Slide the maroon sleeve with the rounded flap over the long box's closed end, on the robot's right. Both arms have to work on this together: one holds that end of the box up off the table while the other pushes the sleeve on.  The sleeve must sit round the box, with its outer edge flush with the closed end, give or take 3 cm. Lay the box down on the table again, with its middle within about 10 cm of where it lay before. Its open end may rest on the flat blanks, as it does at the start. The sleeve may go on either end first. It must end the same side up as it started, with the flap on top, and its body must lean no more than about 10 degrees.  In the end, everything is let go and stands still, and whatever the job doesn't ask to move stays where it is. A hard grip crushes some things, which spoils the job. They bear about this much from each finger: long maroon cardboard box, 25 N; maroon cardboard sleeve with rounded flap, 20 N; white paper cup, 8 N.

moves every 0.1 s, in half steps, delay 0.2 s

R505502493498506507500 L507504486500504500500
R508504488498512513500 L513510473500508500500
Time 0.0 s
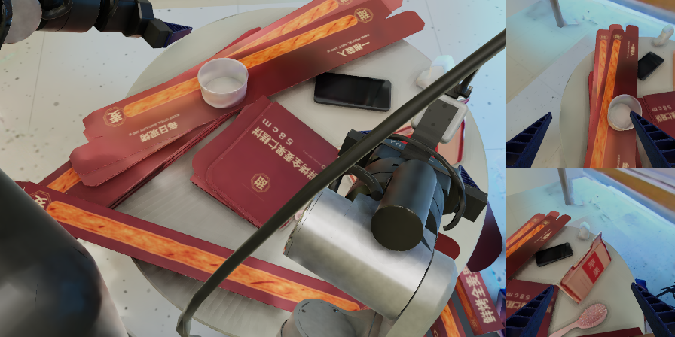C565 R552633320544556570585498448104e492630233 L465638388560560552565500424103e387632314

R517502474494524524500e550488515 L528520441500518500500e456494496
R522508462489534536500e571478523 L538528416500526500500e441492496
R530504458488536537500 L541534401500530503500
R528506459489538542500 L544534398498530501500
R528504457489540542500e650418435 L545534397500530500500e464492495
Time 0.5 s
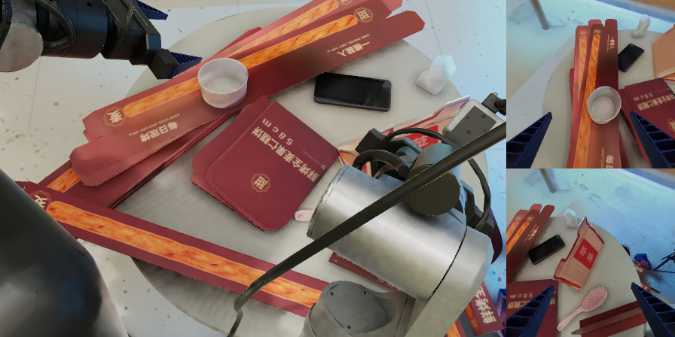C565 R555635313543570557571512431104e503626236 L471643374567561543553501415103e380631313

R535508448486538539500 L544536398499530498500e464490508
R532512448485538540500 L542538397498530501494
R532510451486540542500e576416471 L542538397498530501494
R530508452486540542500e559424480 L545536397498530501500e498498507
R532508451486540542500 L544538398498530501500e503500516
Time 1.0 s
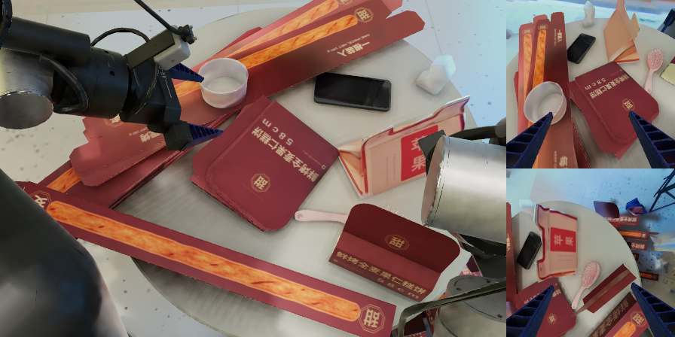C565 R561637302527590535533526409104e529609229 L483652348576561523528501404099e374630310

R529508454486540542500 L541532398500532500500
R529508454487542543500 L535532395500532500500
R528526457487540543500 L530524391500532500500
R524544460487540543500 L524518388498534501500
R510582475488536537500e508486522 L520514387498534501500e521502524
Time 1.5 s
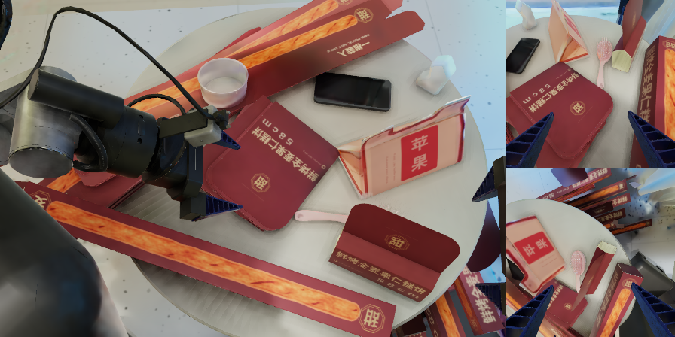C565 R567640290498598519488519402104e539594228 L493661321579561501501500400098e376630311

R502612490491530529500e501500531 L516512391500532500500e524502524
R499608490491522524500 L512510410501528502500
R497586497493516519500 L509508425500524500500
R501552502496512511500 L509506450500516500500
R498532501498508507500 L505504469500510500500
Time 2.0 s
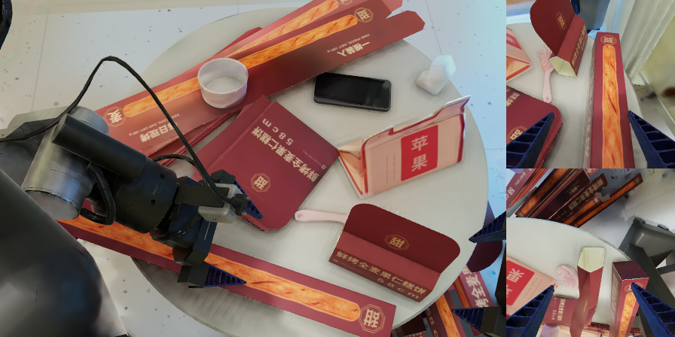C565 R569663285475596514460503408104e540593235 L497664295576562479473500404098e381631315

R501514502 L502500485e508498515
R498504501 L500500494e503498513
hold
hold
hold
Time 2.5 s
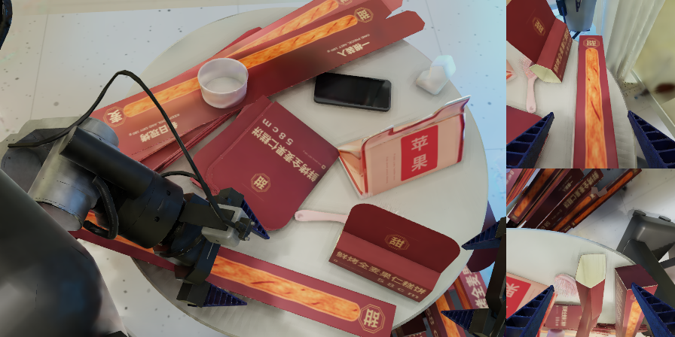C565 R569669285471595515455500410104e540592241 L498664289574562474467500406098e384631316

hold
R497512503500500500494 L500514500500500500494
R490522506500500500494 L503526500500500500494
R478538508500500503488 L502544499500500500488
R475548511501500504488 L503554497500500500489
R475544508501500504488 L500554497500500503488e501498510
R481534506501500504488 L500544497500500503490e503498513
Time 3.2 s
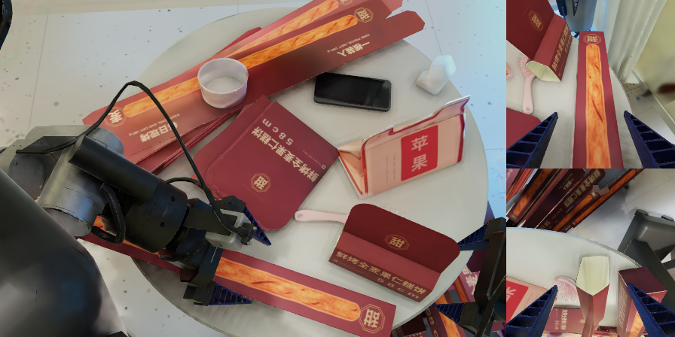C565 R567674287470594515455501411091e539594242 L499670289575561474467501406085e383631316

R487524503500500503490 L500528500500500500491
R493514504500500503495 L500516500500500500495
R498504504500500500488 L499508498500500500488
R498502501500500500488 L500502497500500500488
R500502500500498500488 L500500497498500501488
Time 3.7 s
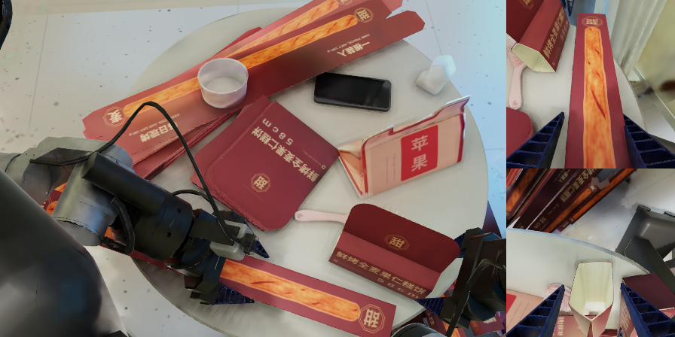C565 R563681289468593516455500411073e537596246 L499678289575561474467500406068e383631317

R499500498500500500488 L499500498498500501488
R500498503500500500489 L500500500500500500489
R499500498500500500494 L500500500500500500494
R500500500500500500494 L500500500500500500494
R500500500500500500494 L500500500500500500494
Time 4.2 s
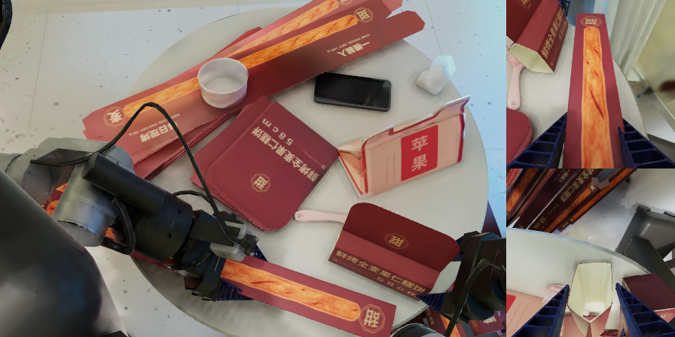C565 R563681289468593516456500410063e537596246 L499679289574562474467500406057e383631317

R500500500500500500504 L500500500500500500504
hold
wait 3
R497484500499498498500 L483488507499500498500
R494466502499498496500 L464476513496500495500
R506442500502492493500 L442456522495500491500
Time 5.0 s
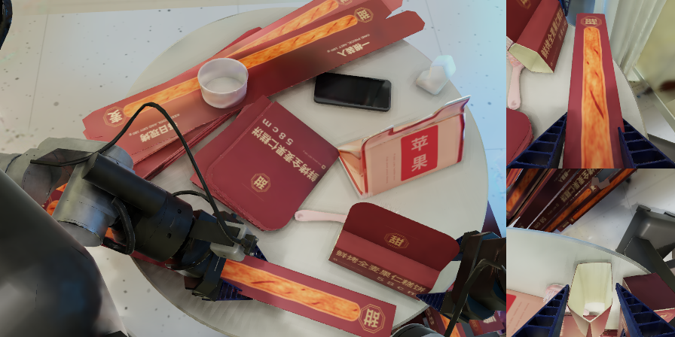C565 R563680289468593515456500410063e537596245 L499678289574561474467500406057e382630318

R517426495502488493500 L429442525494500490500
R546424486502488493500 L433444524495500491500
R566430482503486495500 L443450520495500491500
R527444452502492496500 L456460517496500493500
R478456429 L465470515498500494500
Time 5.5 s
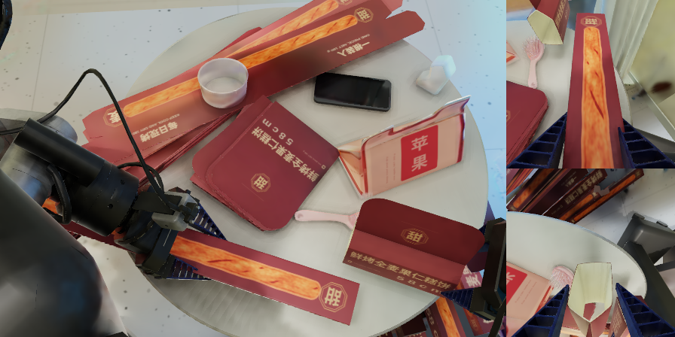C565 R568665287471595513464502407063e540593238 L483668294578555471467497406057e365623325

R456480416497496497500e493502368 L478478508
R452486427e490482379 L486486505
R463500439 L494490502
R477504464 L498494501
R492500488
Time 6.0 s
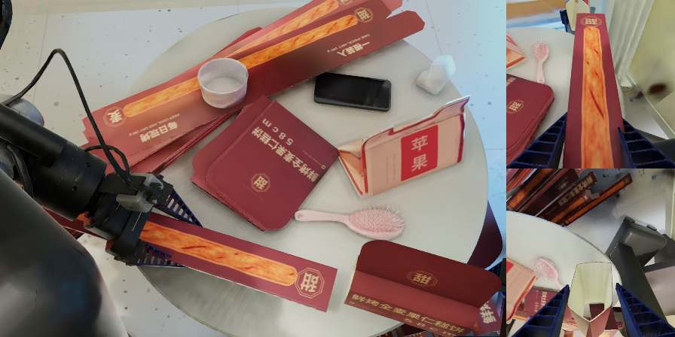C565 R563656270473595513466503406063e540589218 L476662297580552470466497406057e356616329

R499500496e503486492
Re505486496
hold
hold
hold
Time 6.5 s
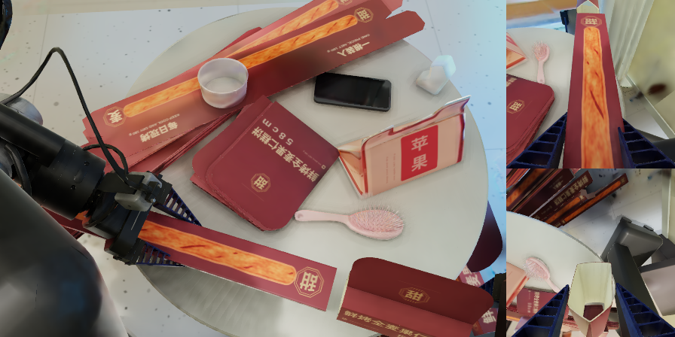C565 R561657267473596512467503406063e539587212 L476662297580552470466497406057e356616329

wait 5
R496502501
R491504502498500501500
R487506501497500503500
R487506501e506484498
R490504504e506478495
R493502498
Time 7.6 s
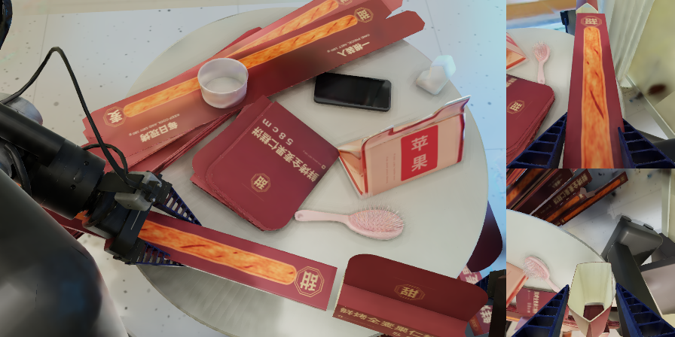C565 R559657268472595512467502406063e539587212 L476662297580552470467497406057e356616329

R489502502
R487502501
R487502501
R489502502e503484495
R489502502e505482493
